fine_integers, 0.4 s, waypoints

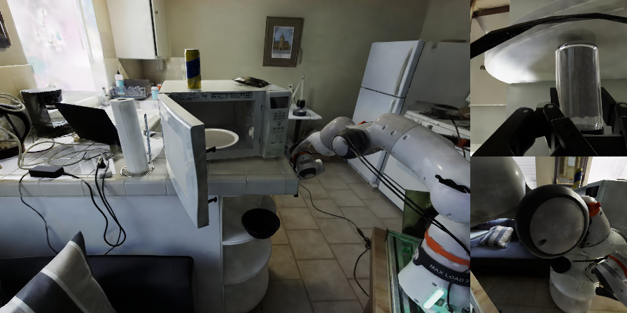R 682 -403 61, 81 30 -51, -35 94 0, 43. Camera 269 659 767, 45 -79 -42, -86 -51 2
68209,-40337,6105,-3714,20773,2137,4304

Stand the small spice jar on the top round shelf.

69058,-41150,5455,-3376,20368,2049,314
